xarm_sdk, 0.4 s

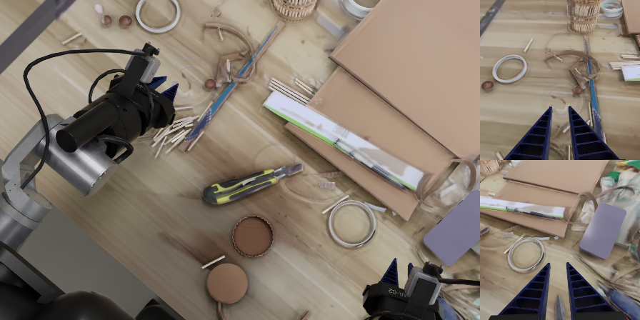R 372 -162 103, 75 29 -60, 36 -93 -1, 25. L 386 363 98, 80 7 -60, 8 -100 0, 25. Camera 171 32 1023, 19 14 -97, 61 -79 0
right.set_servo_cartesian([371.5, -162.2, 102.7, -179.4, -53.1, 20.5])
right.set_gripper_position(204)
left.set_servo_cartesian([386.3, 363.5, 97.6, 179.9, -53.0, 5.0])
left.set_gripper_position(206)

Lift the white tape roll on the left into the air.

right.set_servo_cartesian([381.3, -144.2, 100.5, -179.7, -52.5, 24.9])
right.set_gripper_position(200)
left.set_servo_cartesian([430.4, 405.0, 93.9, 180.1, -52.5, 8.8])
left.set_gripper_position(196)
